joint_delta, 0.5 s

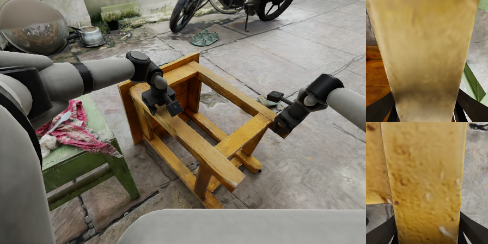R joints -25 51 -24 -101 5 63 -53, 535 -311 331, 18 17 -97, 65 -76 -2, 51. L joints -60 33 -63 -76 -34 -12 -71, 581 155 376, 13 11 -99, -66 75 0, 54. Torso joints 120. Base. Camera 64 60 845, 69 0 -72, 0 -100 0

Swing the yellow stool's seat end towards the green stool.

R506501507493503495508484 L493508498493498504501480 B500485513
